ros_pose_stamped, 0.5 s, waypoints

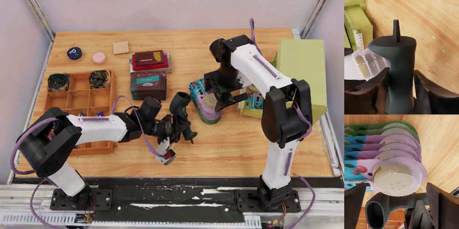R 326 -140 118, 1 -1 -100, -95 -32 0, 87. L 237 -35 75, 2 -81 -58, -11 58 -81, 35. Camera -187 -27 936, 48 3 -88, 1 -100 -3
right_pose: {position: {x: 0.3260, y: -0.1404, z: 0.1179}, orientation: {x: 0.814, y: -0.581, z: 0.006, w: 0.003}}
right_gripper: {position: 0.0871}
left_pose: {position: {x: 0.2372, y: -0.0355, z: 0.0748}, orientation: {x: 0.056, y: -0.888, z: 0.456, w: 0.016}}
left_gripper: {position: 0.0351}

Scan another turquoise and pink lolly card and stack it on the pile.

right_pose: {position: {x: 0.3283, y: -0.1424, z: 0.1456}, orientation: {x: 0.833, y: -0.553, z: 0.010, w: 0.000}}
right_gripper: {position: 0.0878}
left_pose: {position: {x: 0.2372, y: -0.0355, z: 0.0748}, orientation: {x: 0.055, y: -0.888, z: 0.457, w: 0.016}}
left_gripper: {position: 0.0000}
